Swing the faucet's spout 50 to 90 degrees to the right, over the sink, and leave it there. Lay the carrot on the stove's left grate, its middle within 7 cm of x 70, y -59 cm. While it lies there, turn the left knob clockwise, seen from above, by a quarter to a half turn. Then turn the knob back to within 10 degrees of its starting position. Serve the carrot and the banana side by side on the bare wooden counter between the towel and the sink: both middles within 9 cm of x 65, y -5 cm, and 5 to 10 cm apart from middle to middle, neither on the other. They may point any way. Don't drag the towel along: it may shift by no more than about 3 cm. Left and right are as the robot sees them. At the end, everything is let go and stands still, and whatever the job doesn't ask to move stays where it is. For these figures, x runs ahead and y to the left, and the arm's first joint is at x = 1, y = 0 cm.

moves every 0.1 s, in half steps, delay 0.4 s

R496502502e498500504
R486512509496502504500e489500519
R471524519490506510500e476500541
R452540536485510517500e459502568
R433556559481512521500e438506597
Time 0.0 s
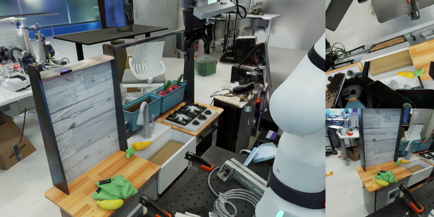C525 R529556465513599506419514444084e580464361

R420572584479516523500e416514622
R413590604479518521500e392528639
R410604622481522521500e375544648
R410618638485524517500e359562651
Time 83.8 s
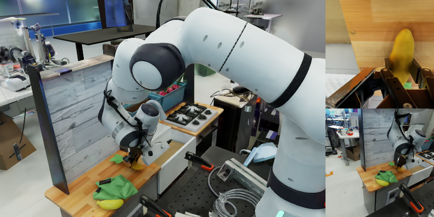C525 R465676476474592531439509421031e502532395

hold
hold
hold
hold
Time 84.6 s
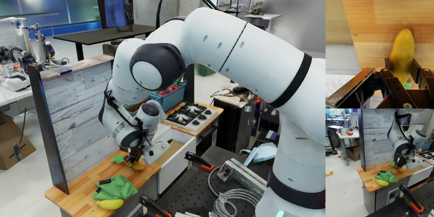C525 R466676477475592531439510421031e502532395

R498498498
R498498498
R498498498
R498498498498498502518
R498500498498498502518
R500500498498498502518
R500500500500500500511
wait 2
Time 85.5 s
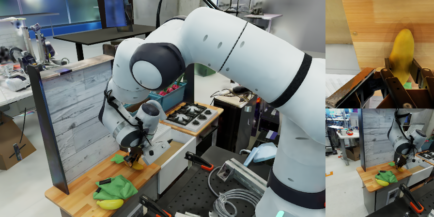C525 R466676476474592530439509421034e502532395

hold
hold
hold
hold
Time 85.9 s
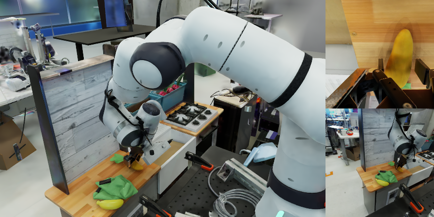C525 R466676476474592530440508421049e502530395

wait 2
R502468498
R506436494
R507410480500498498500
R508396462498496498500
R505408434496488494500
R502424412494482490500
R501442398491478486500
R504462420492484490500
R502468420494484490500
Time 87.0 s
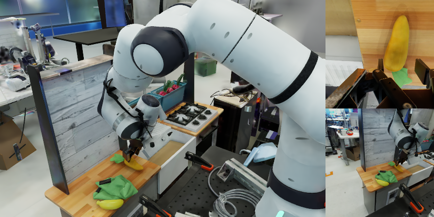C525 R465664474473592529442509419049e504521392

R502470420493482488500
R498468412493478486500
R499472426494484490500
R492474418494482490500
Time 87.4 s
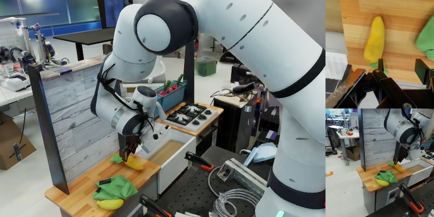C525 R463657463475594524452509413049e506511388

R490478416494480490500
R486480409491476488500
R491484426492482490500
R486490425491480488500
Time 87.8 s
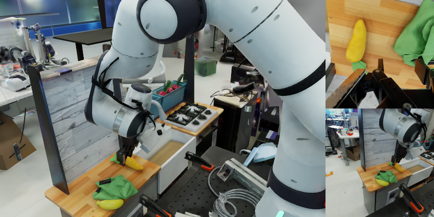C525 R462654451478596518463509407049e507505382

R482496425489478488500
R478500421489476486500
R483500437491482488500
R485502445494484490500
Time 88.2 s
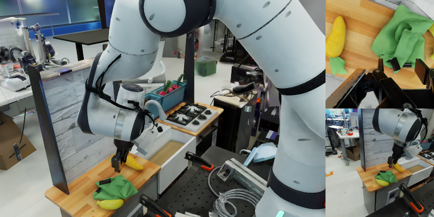C525 R459652440481597514474509404049e508502376

R488502453494486492500
R488504461494488492500
R489502469494490492500
R491502474496492492500
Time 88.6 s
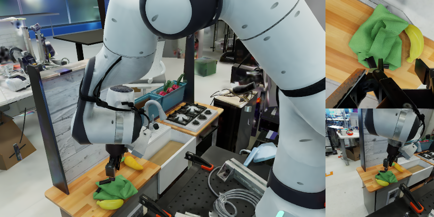C525 R455652429486599508487507401049e507501369

R491502480496494494500
R491504484496496494500
R491504486496496496500
R491504488496496496500
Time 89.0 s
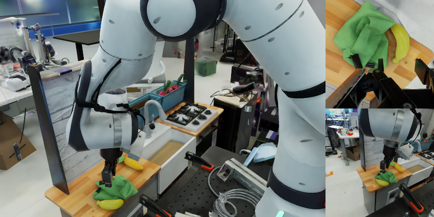C525 R453653421489599505495505400049e507501365

R489504488498496496500
R490504492
R490504496
R492504502
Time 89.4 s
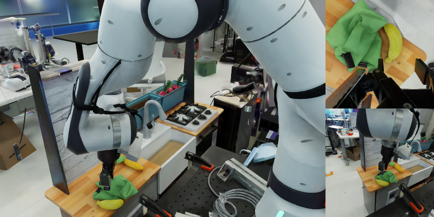C525 R452653418490599504499504400049e507501364

R494504506
R494504508
R492504506
R494506504
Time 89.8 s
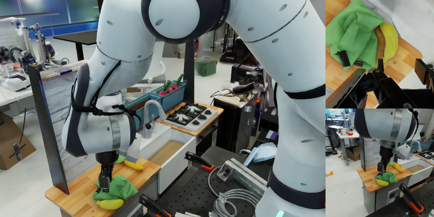C525 R452653416491600503501503400049e507501363

R496506502
R498506500
hold
hold
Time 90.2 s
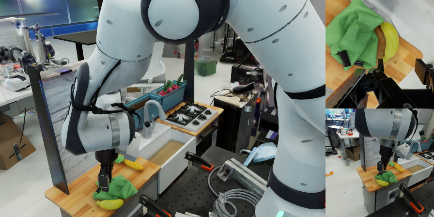C525 R451652417491600502500502400049e507501363

hold
hold
hold
hold
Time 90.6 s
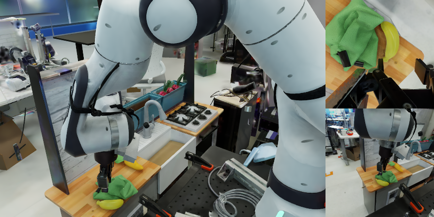C525 R451654417492600503500503400049e506502362

hold
R504528498
R506558496500496500500
R506564496
R502580498
R498580504502494504500
R496576506502494504500
R494556508502494506500
R492548508502496506500
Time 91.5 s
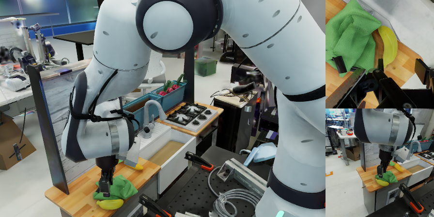C525 R453659416494600502501502400049e504505363

R488540509502498506500
R488536507502498506500
R490530506502498506500
R492528506
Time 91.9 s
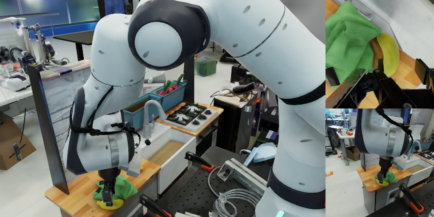C525 R454668415494600502503502400049e501512365

R492526506
R492526506
R492526506
R492526506
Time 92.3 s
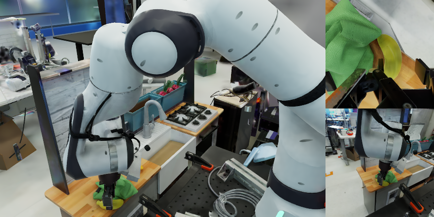C525 R453673416494600502503502400049e499516367

R492522506
R494516506
R494510504
R494506504
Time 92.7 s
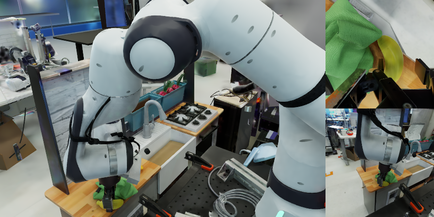C525 R453676416494600502503502400049e499518368

R494506504
R494506504
R496506504
R498504502
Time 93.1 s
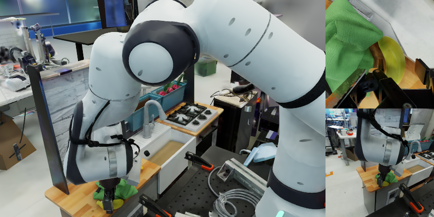C525 R453677416494600502503502400049e498519368

hold
hold
hold
hold
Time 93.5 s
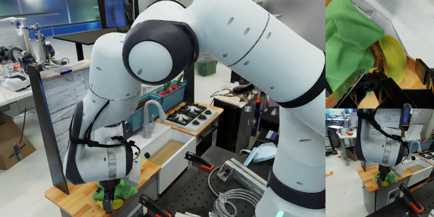C525 R452678416492600502503503400049e498520369

hold
hold
hold
R502500500500500498460
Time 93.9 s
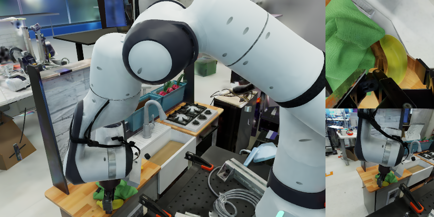C525 R452678416491600502504503400049e498520370

R502500500500500498460
R502500500500500498460
R502500500500500498464
R502500500500500498472
R502500500500500498474
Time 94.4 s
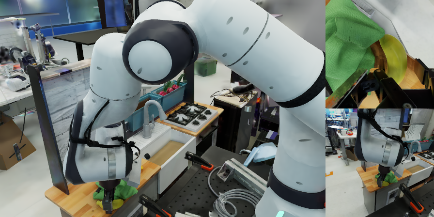C525 R452678416491600502504503400041e498520370

R502500500500500498475
R502500500500500498475
hold
hold
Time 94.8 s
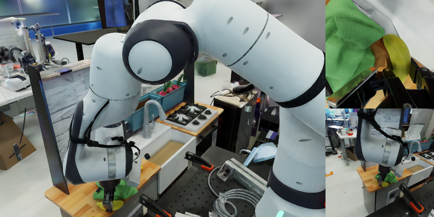C525 R452678416491600503504503400026e498520370

hold
hold
R492488492
R481474485
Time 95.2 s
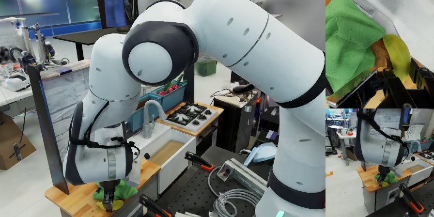C525 R452678416492600503504504400026e498520369

R479446485
R483420487
R492400506498506502490
R507388526496512502490
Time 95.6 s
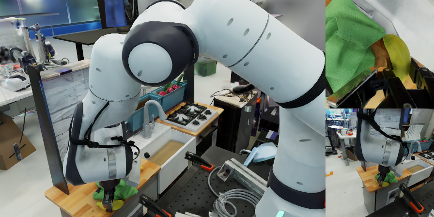C525 R452677416493600503504503400026e498520368

R520398547494520502490
R527412563492526502490
R529428571492528502490
R524450549494522502490
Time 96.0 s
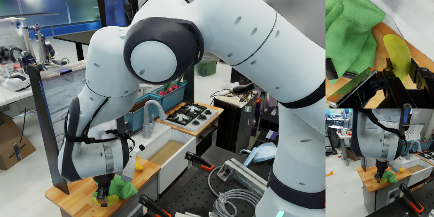C525 R447668418493600505502505400026e500515365

R518466551494522502490
R513476557494524502490
R509480574494526502490
R501484562494520502490
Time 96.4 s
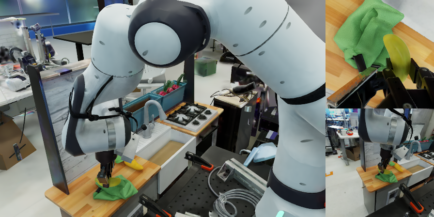C525 R449658428492600504491504400026e502509366

R493498570494520504490
R490514577496522504490
R486528587496524502490
R487528571496518502490
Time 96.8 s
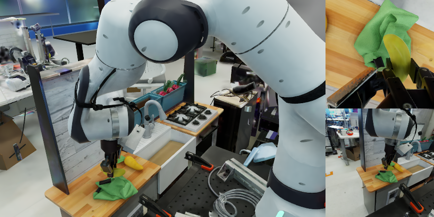C525 R452655438493600504478502403026e503509370

R485536575498518502490
R484540579498518502490
R482542581498520502490
R482548577496518502490
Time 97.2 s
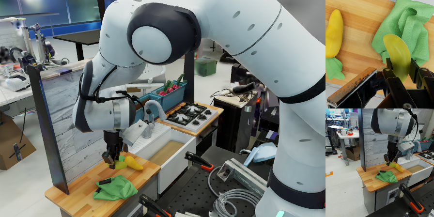C525 R452656449493600503467500406026e502512375

R481554569498516502490
R482558551498510502490
R484560537498506502490
R485558523
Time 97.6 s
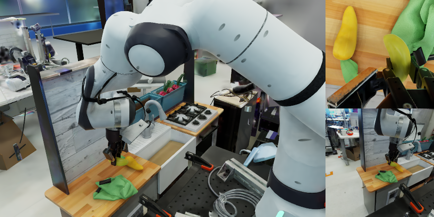C525 R452659458493600503459500409026e501518380

R485554513
R484546507498502506490
R482532505498502508490
R482526505498502508490
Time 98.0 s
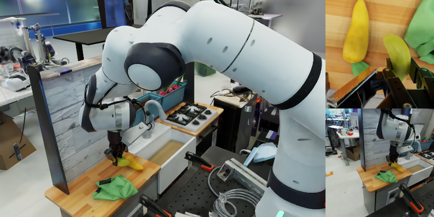C525 R452667465494600503455500411026e499527385

R482522507498502508490
R482522507498504508490
R484526507498504508490
R484528507498504510490
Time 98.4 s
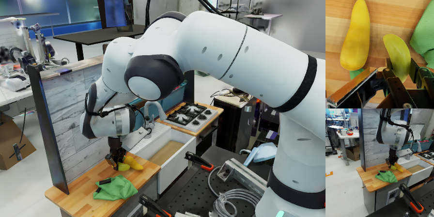C525 R452672465496600503455501411026e498532386

R484524505498504510490
R484516507498502510490
R484510509500502510490
R484506509500502510490
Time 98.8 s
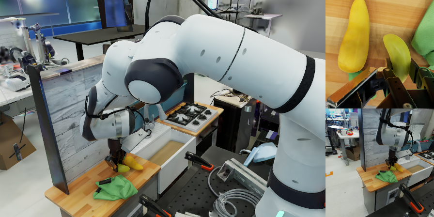C525 R452675465496600503455501411026e498534387

R484506507500502510490
R484506507500502508490
R488504507500500508490
R492502506
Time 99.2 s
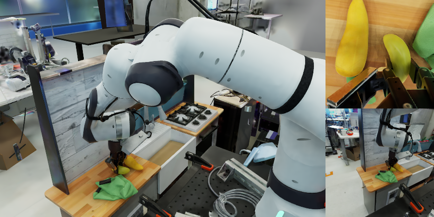C525 R452676465496600502455500411026e498536387

R496502504
hold
hold
hold
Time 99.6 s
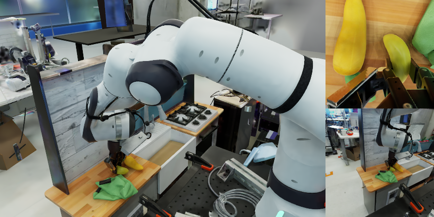C525 R450677466492600502453498412026e499536389

hold
hold
hold
R502498498500500498521
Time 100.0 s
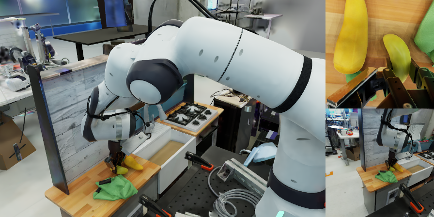C525 R449677466491600502454498411026e499536389

R502498500500500498521
R502498498500500498521
R502498498500500498513
R502498498500500498505
hold
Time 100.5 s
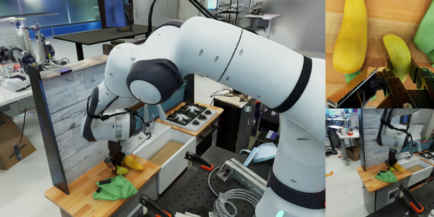C525 R449677466491600502454498411033e499536389

hold
R504498502
R504498502
R504500502
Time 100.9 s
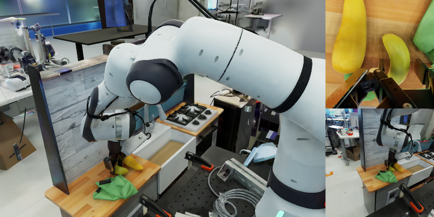C525 R449677466491600502454498411047e499536389

R504500500
R504502498
R504474496
R504446496
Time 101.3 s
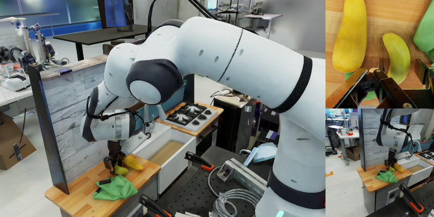C525 R449677466491600503455498411047e499536389

R506420496
R510400490
R523382481496502500507
R537370476494502502507
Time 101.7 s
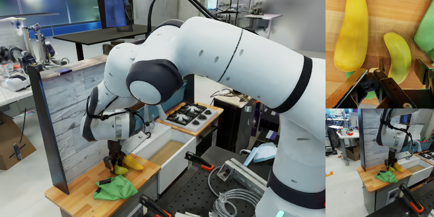C525 R449676467492600503455499411047e499534388

R551362470494502500513
R558356465494502500507
R562354461494500502513
R564354459492500502507
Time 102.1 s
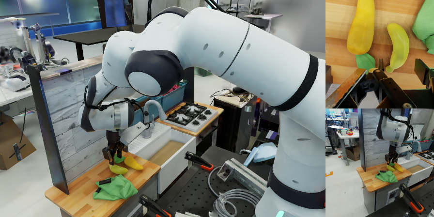C525 R449665469492600505455501411051e499527386

R550394460492498502506
R534434462492498502500
R520470467494498502500
R515490473
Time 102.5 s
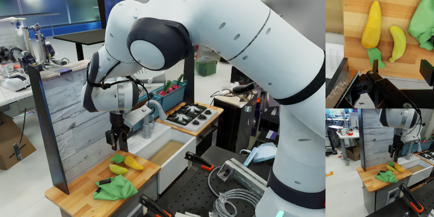C525 R455645469493600506453502412065e503513381

R509496482
R505494486
R502490490
R500490494
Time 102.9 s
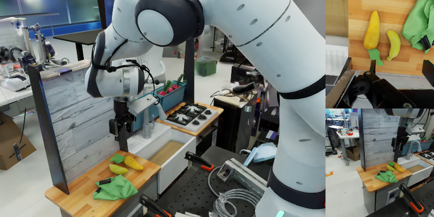C525 R459635466492600504453500412068e508503378

R498492496
R498496498
hold
hold
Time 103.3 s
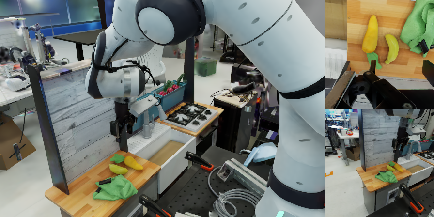C525 R461635464493600503453499412068e508502377

R498504502
R498504504
R498502506
R500502508
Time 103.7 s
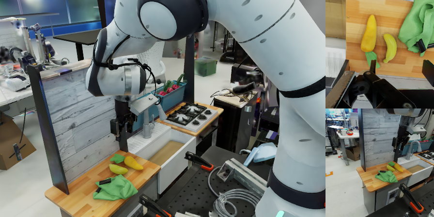C525 R461634463492600502454498411068e509500377

R500502506
R500502506
R498502504
hold
hold
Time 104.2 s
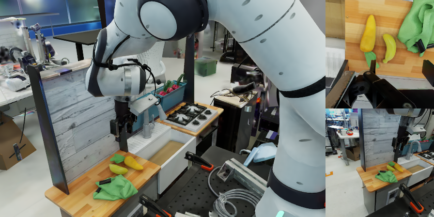C525 R461634463492600502454498411068e509500377

hold
hold
hold
hold
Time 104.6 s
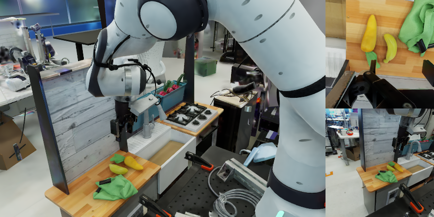C525 R461634464492600503454498411068e509500378

hold
hold
hold
hold
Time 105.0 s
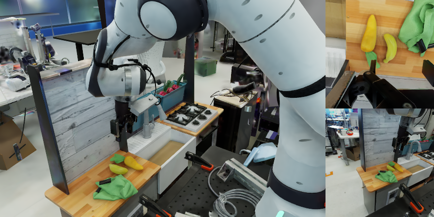C525 R461634464492600503454498411068e509500378

hold
hold
hold
hold
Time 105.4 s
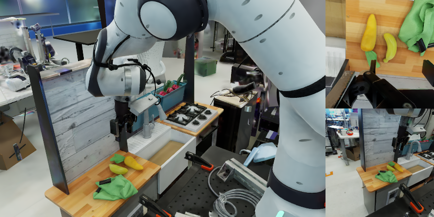C525 R460634464492600503454498411068e509500378

hold
hold
hold
hold
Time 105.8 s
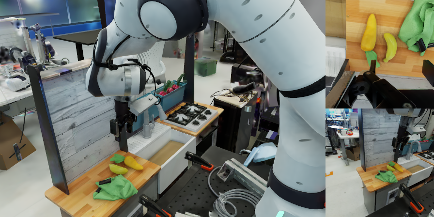C525 R460634464492600503454498411068e509500378

done
